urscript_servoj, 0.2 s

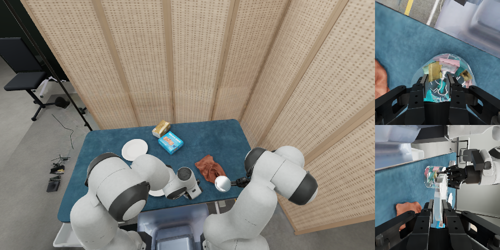R joints -24 22 -27 -136 44 85 55, 292 -365 139, 4 94 -34, 2 34 94, 12. L joints -30 13 -17 -153 14 176 44, 288 -108 57, 9 -17 -98, -50 84 -19, 30. Camera -57 -39 1108, 65 -4 -76, -2 -100 3
servoj([-0.4105, 0.3765, -0.4787, -2.3698, 0.7681, 1.4885, 0.9658]) # right
rq_move(218) # right
servoj([-0.5288, 0.2331, -0.2937, -2.6636, 0.2420, 3.0741, 0.7673]) # left
rq_move(165) # left

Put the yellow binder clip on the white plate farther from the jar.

rq_move(255) # right
servoj([-0.5547, 0.2349, -0.2668, -2.6693, 0.2693, 3.0999, 0.7527]) # left
